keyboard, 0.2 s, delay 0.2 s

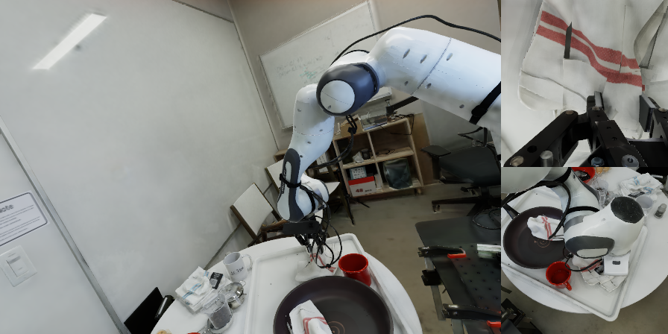R 59 597 861, -1 100 0, -88 -1 47, 36. Camera 649, -8 21 97, 94 34 0

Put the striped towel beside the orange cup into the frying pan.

> a2 r40 s7 x36
